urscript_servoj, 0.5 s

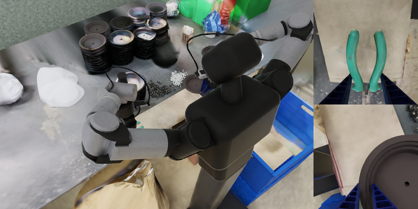R joints 44 -119 -52 -142 71 -43 73, 263 -163 63, 14 45 -88, 96 -29 0, 20. L joints 56 126 65 -123 109 68 135, 300 273 55, 0 -9 -100, -100 3 0, 46. Camera -265 529 987, 51 -38 -78, -60 -80 0
servoj([0.7719, -2.0757, -0.9162, -2.4780, 1.2373, -0.7592, 1.2665]) # right
rq_move(205) # right
servoj([0.9819, 2.1918, 1.1301, -2.1478, 1.9068, 1.1813, 2.3479]) # left
rq_move(141) # left

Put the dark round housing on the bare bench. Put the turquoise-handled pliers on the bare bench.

servoj([0.7634, -2.0202, -0.9004, -2.4710, 1.2994, -0.7820, 1.3876]) # right
rq_move(255) # right
servoj([0.9894, 2.1339, 1.1090, -2.1003, 1.9042, 1.1990, 2.3095]) # left
rq_move(249) # left
